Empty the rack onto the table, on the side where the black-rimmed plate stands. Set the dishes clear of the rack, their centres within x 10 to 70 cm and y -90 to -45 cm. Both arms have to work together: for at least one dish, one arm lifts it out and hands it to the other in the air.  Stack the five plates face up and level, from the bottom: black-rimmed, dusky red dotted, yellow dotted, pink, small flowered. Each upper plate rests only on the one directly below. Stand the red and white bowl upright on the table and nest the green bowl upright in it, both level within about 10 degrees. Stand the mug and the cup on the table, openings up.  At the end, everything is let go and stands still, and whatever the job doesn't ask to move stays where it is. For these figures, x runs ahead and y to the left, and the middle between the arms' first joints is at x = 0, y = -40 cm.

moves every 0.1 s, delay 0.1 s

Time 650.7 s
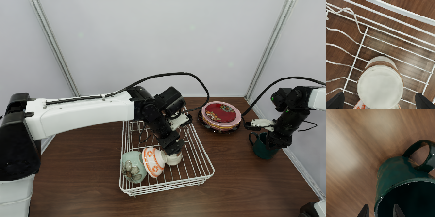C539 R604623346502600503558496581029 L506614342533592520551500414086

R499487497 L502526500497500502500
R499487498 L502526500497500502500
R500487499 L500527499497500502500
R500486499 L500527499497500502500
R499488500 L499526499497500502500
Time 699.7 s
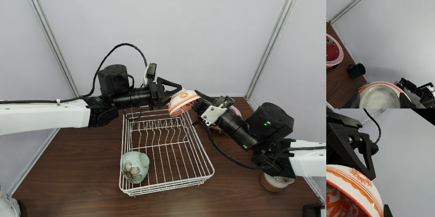C539 R521561349437475573555419520005 L510564355596501529516415449048

hold
R502497500 L500501500500500501530
R502495500501500501495 L500501500500500501530
R503493499502500502495 L494501498500500500528
R503488498503500503495 L488504496
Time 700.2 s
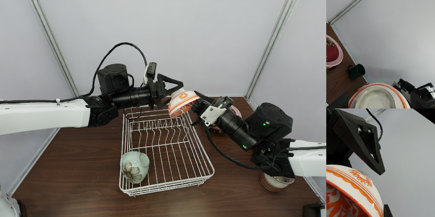C539 R520562349437476573555419521005 L510563355596500529515415449075

R503486496503500504495 L479506494
R503486496503500504495 L471508490
R504486497503500504495 L463506488499500502500
R505486498503500504495 L458504488499500503500
R507490500500501502495 L459506491501500507500
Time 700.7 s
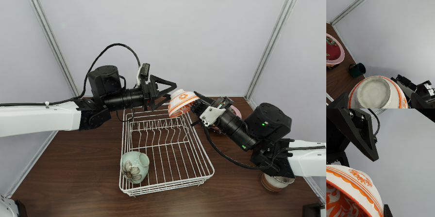C539 R520562349437476574555419521005 L504563353595499530515416449076

R508495502496501500495 L462511494503500513500
R512502505491502497495 L469519498503500519500
R516506508488503495495 L475529499502500523500
R521510511484504492495 L481532498502501525500
R522515512482504491495 L483528497503501525500
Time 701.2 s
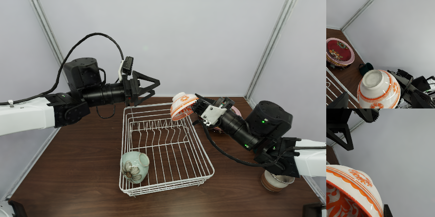C539 R522566350437486576552419528005 L492560354594507533526422443076

R523520511479504489495 L483526494503502525500
R523525509477503488495 L482525492503502525500
R523528507476502487495 L483527491502501526500
R524528505475502488495 L483530490502501526500
R525528503475502488495 L484532489502501526500
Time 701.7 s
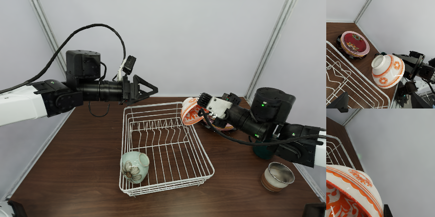C539 R531573356442513581543421544005 L489564353591527532542435436076

R525527500475501488495 L485534487501502526500
R525526498474501489495 L487535485501502526500
R525526497474501490495 L489535483501503526500
R525528496473501490495 L490538482500504527500
R524532495471501490495 L489540483499504527500
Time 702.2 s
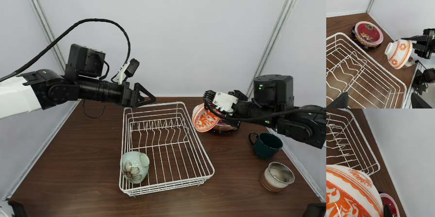C539 R540580358450542575537431563005 L486569350583546533554451432076

R524534494470501490495 L490542483499504528500
R523533492470501491495 L490545483498505528500
R523532491470501492495 L489545482498505528500
R523531490470501493495 L488543482498505528500
R523532489469501493495 L487542481499505527500
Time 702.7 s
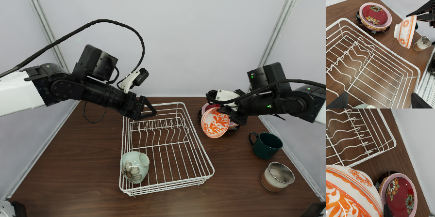C539 R549589361459568561534450580005 L486577345571563531560469426076

R522532488469501494495 L487540480499506527500
R522532486469501494495 L486540480499506527500
R522532484469501494495 L486539480499506527500
R523532482469501494495 L485538480499506527500
R523532481469501494495 L483537480500507528500
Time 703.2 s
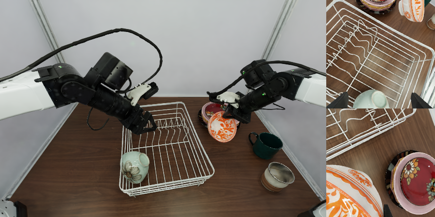C539 R558599363469587539538474589005 L486585339557577528559486421076

R524532478468501494495 L482536480500507528500
R524532476468501494495 L481535480500507528500
R524531473467501495495 L480534479500507528500
R525530470467501495495 L479534479501507528500
R525529467467501494495 L478532479501507528500
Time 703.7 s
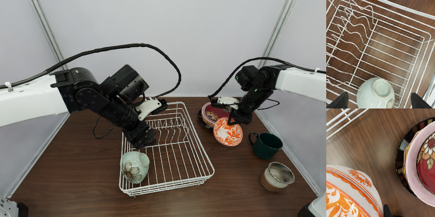C539 R566611364479597513544497590005 L485593332540588527552503415076

R525528464466501494495 L477531479502506528500
R521531464470500495495 L477528482502506526500
R518532465474499496495 L476526484501505524500
R515530466479498496495 L476523487501504522500
R511523467482497497495 L477519490500502519500
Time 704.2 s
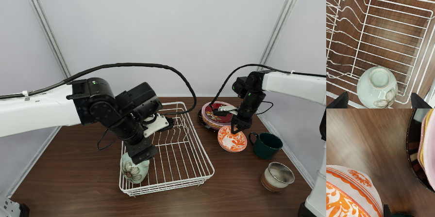C539 R573623362484598491549516586005 L484599326523593529542517411076

R510524467484497498495 L479520493500502516500
R509524469485497498495 L481521496499501514500
R508524470486497498495 L481523497499501513500
R508522471487497498495 L482525496498501513500
R508519472487497499495 L482527496498501513500
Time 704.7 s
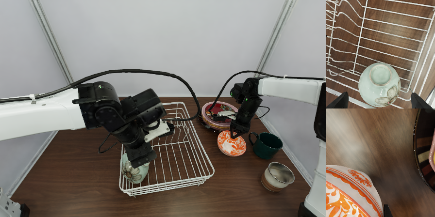C539 R574629361486598487549518585005 L483601325518594530539522411076

R507517471487497499495 L483527496498501513500
R507517471487497499495 L483528496498501512500
R507517470487497499495 L484527496498500512500
R508516469487497499495 L483526495498500511500
R507513469487497499495 L484522495498500511500
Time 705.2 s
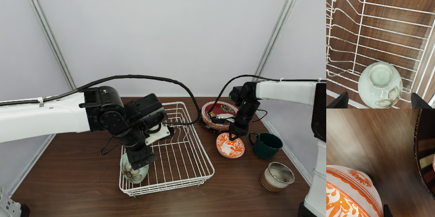C539 R574633362486598488549518585005 L483604326515594530538523410076

R507510469487497499495 L484520495498500510500
R507508469486497498495 L484518495498500510500
R508508468486497498495 L484518495498500510500
R508508467486497498495 L483518495498500510500
R507506469487497498495 L484517495498500510500
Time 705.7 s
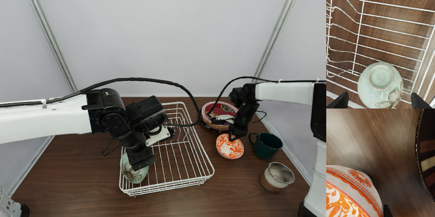C539 R574634361486598487548518586005 L482606326514594531537524410076

R507504472488498498495 L487512495498500508500
R505503476489498498495 L491506497499500505500
R504501482492499498495 L494502498
R503500491496500499495 L497500499
R501498498 L499498499
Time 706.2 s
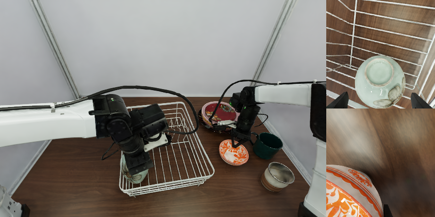C539 R576636354487596476546527584005 L479610325506595529535525410076

R500497502 L500498500
R499497503 L501498500
R499497503 L501497500
R499497503 L501497500
R499497503 L501498500
R499497503 L501498500
R499497503 L501498500
R499497503 L501498500
R499497503 L501498500
R499497503 L501498500
R499498503 L501498500
R499498503 L501498500
R498498503 L501498500
R499498503 L501498500
R499498503501500501525 L501502502500499499500
R498498503501500501525 L502506504500497499500
R500491504501500501522 L502512506500497499500
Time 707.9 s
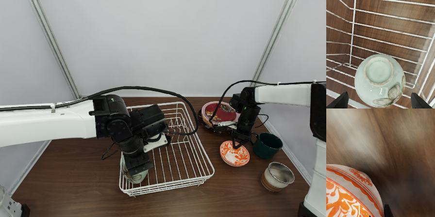C539 R576636353488596475547528584017 L478610324506595529535525410076

R501485505 L502518508500497499500
R502479505 L502523510500497499500
R502478504 L504524510
R502481501 L504522511
R502484499 L504521512
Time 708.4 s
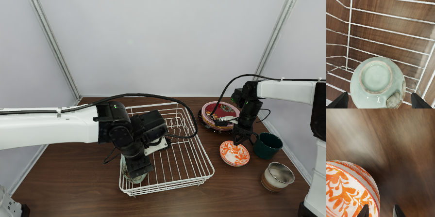C539 R576631356487596477548526584029 L479615325507595530536525410076

R502487498 L503521511
R502488499 L503521510
R502489500 L502522509
R502490500 L501522508
R502490500 L501522508498499502500
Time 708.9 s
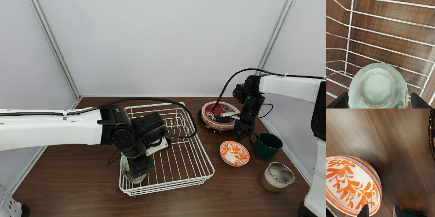C539 R577626357487596476548527583029 L480618327508595531537526411076

R502493499 L501520507
R501495499 L500517507
R501498499 L499515505
L499514505498499502500
L499513504498499502500
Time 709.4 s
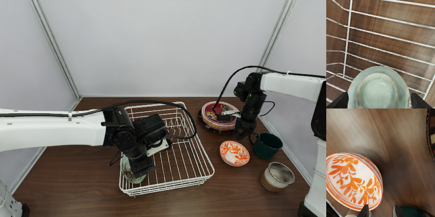C539 R577624357487596476549528583029 L480620328508595531537526411076

L499513504498499502500
L499512503498500502500
L499508501
L500503500
hold
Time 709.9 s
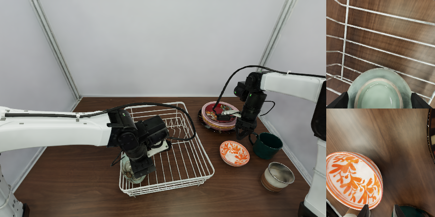C539 R577623357487596476547528584029 L479624329506595530538526411076

hold
hold
hold
R497498500504500501513 L500499499500500500460
R494495500507499503513 L500499500500499500460
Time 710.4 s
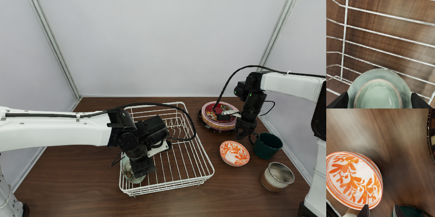C539 R577623357487596476546527584031 L480623329506595530537526411070

R490491500512497505509 L500500498499500500460
R487490498514496506500 L495501496498500502460
R483491497516495507500 L495502496498499502460
R481491499518495508500 L495502496498499502460
R478492499519493509500 L499499497498499505490
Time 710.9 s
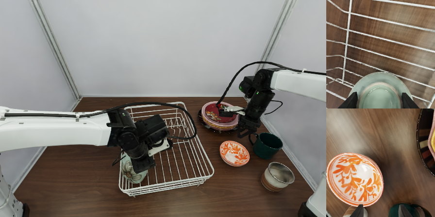C539 R576618357482598490544517588041 L481623330508595531537526411053

R476490500520493509500 L503497499498499508490
R476489502521493510500 L507493500498499512490
R476489502521493509500 L509490500498499515490
R476489502521493509500 L509477500499498512490
R476489502521493509500 L509464500500498509490
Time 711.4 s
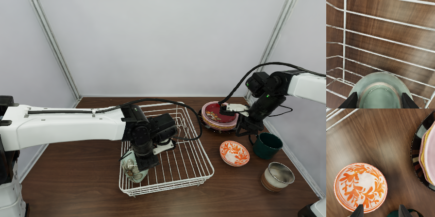C539 R571611355474596511537499593041 L483623331497597526535525410053

R477490502520493509500 L506449499501497498490
R478491503518493509500 L501441499502497491490
R480493504516494508500 L495444497501497488490
R480493504516494507500 L494438496501497484490
R479492502516494507500 L498428499502496479490
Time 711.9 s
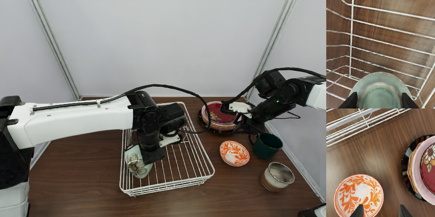C539 R566605353465589529532482593041 L486614330498597523535522409053

R481493502515494507500 L499430502503496479490
R480490502517494508500 L503435504502495477490
R479488502518494509500 L505442504500495477490
R476486500520493509500 L510451507497493474490
R475483501522493510500 L516454511496492471490
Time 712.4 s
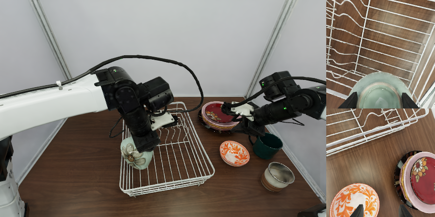C539 R562600352457580542529468590041 L485598331515597521543513411053

R475481502523493511500 L521455513496491468490
R476481502522493511500 L525455514496492466490
R475480502522493511500 L527456513496492466490
R475478502522493511500 L527458512495492466490
R475478501523493512500 L528458512495492466490
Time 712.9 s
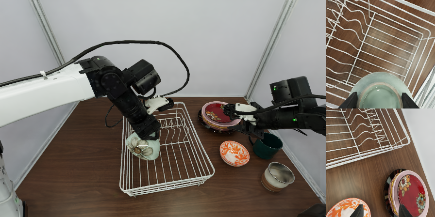C539 R556593349447563556526450582041 L489593336537592515554492416053

R476477501523493512500 L528456513495493465490
R476476500523493512500 L528452514495493464490
R476473499523493513500 L528448514495494463490
R477472498523493513500 L527445514496494463490
R478472496523493513500 L527443513496495462490
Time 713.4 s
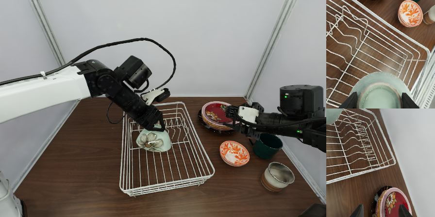C539 R550585347436543564526434571041 L494591342558581511559468426053

R479471495524493513500 L526441512496495462490
R479471494524493513500 L525439512497496461490
R481471492524493513500 L524436512497496461490
R481470491524493513500 L522434512497497461490
R483469490525493514500 L521431512498497461490
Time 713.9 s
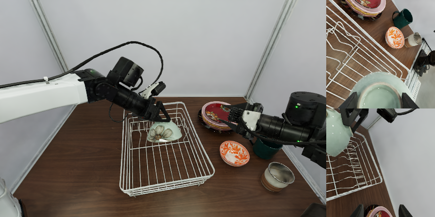C539 R544577344427520566530423556041 L499588348577563510554443438053

R483469488525494514500 L520429511498498460490
R485470487525494514500 L518428510499498460490
R486469485525494514500 L516425508499498460490
R491475489520497511500 L513428504503500467490
R490482495515498509500 L510430501505501471490
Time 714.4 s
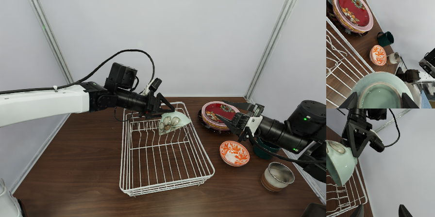C539 R539569340421495562535415539041 L504584354591540512541422452053

R489488500510499506500 L507433498507502475490
R488494504507500505500 L505440497507501477490
R489496504505500505500 L503445497507501480490
R491491503506500505500 L502446497507501481490
R492489504506501506500 L502446497507501481490
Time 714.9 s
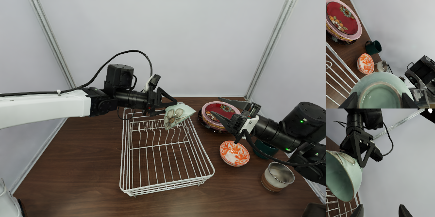C539 R535567340419488558537413534041 L507579355595527513530415457053

R492487504506501506500 L501447497508501481490
R492486503506501506500 L501450497508501483490
R495484503506502506500 L500452497508502485490
R498482502506503506500 L500453496509502486490
R499482501506503506500 L499455496509502488490
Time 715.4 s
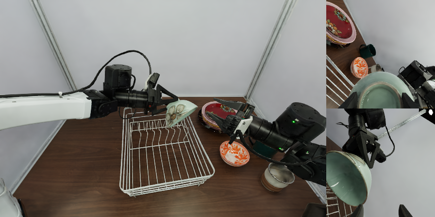C539 R532568341419488557536413533041 L507576356597520514524412459053

R500483501505502506500 L500457495509502488490
R500484501505502506500 L499459495509502489490
R500484502505502506500 L499460496509502489490
R500485501505502506500 L499464496509501491490
R500488501504501505500 L498469497508501493490
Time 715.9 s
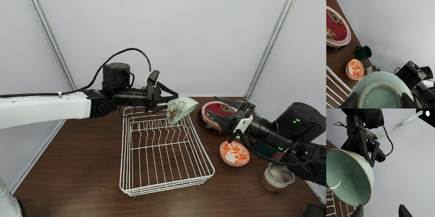C539 R532566341419485557538413531041 L508572356598515513519412457053

R501490500503501504500 L499478499506500495490
R501494500 L500488501504500497490
R500498500 L501496503
L501501503
R499503500 L501502503
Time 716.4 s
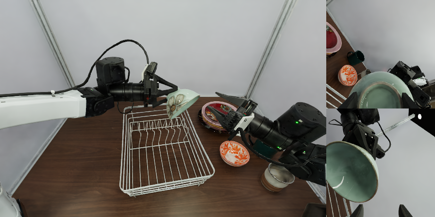C539 R532563342421479558542413526041 L507564354599508513513414451053

R499503500 L501502503
R500503500 L501503503
R500503500 L501504503
R500503500 L501506502
R500503500 L501507502
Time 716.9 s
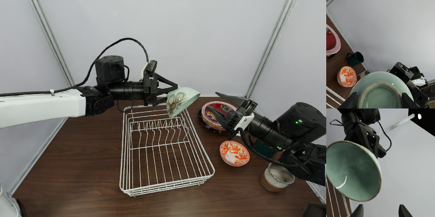C539 R532563342421479558542413527041 L507563355599507513513414450053

R500503500 L501507502
R500503500 L501507502
R500503500 L501507501
R500502500 L501507502
L501506502
L501506501
L501505501
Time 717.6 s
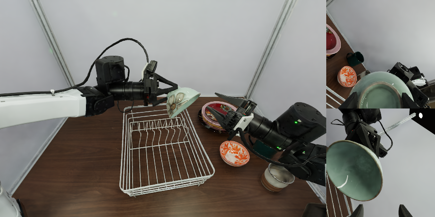C539 R532563342421481558542413528041 L507564355599508513513414450053

L500503501
hold
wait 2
R496498498500501500510
R493496497499503500510
R485493503499504500507
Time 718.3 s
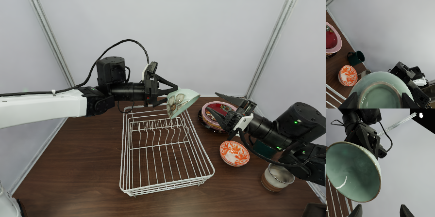C539 R531564341421481558541413528047 L507564355599508513514414451053

R481490509500505500500
R485490514501506500500
R487495516501506499500
R490496514501505499500
R490493512502503500500
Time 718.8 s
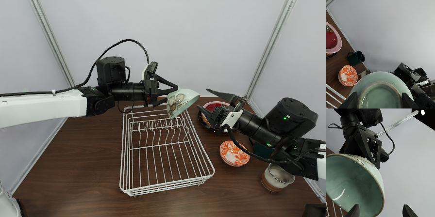C539 R525562343422483560542414530051 L507564355599508513514414451053

R491493510502502500500
R492494508503502500500
R492493507503502500500
R492492507503502501500
R492491507504502501500
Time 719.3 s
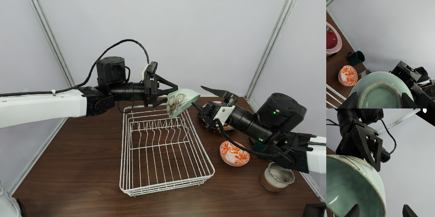C539 R522562346422484561541414530051 L507564355599508513514414451053

R495492505504502501500
R497492503504502501500
R498492502504502501500
R499491501504502501500
R499491501504501501500
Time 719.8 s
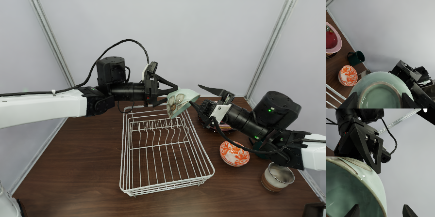C539 R520562348422484561541414530051 L507564355599508513514414451053

R499492501504501501500
R499493501503501501500
R499496501
hold
hold
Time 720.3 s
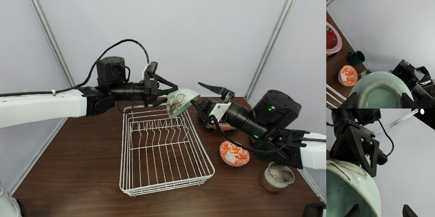C539 R520560348423482561542413527051 L507564355599508513514414451053

hold
R500501500500500500460
R500501500500500500460
R500501500500500500461
R500501500499500500486
